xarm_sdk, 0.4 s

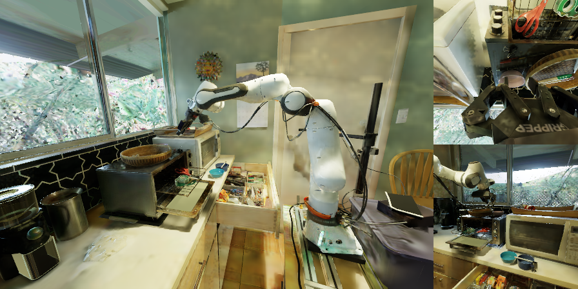R 760 -49 377, 59 8 -80, -14 99 0, 49. Camera 200 759 521, 36 -90 -23, -93 -36 -3
arm.set_servo_cartesian([760.0, -49.3, 376.6, 179.9, 36.7, -172.1])
arm.set_gripper_position(473)

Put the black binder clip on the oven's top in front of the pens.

finish()
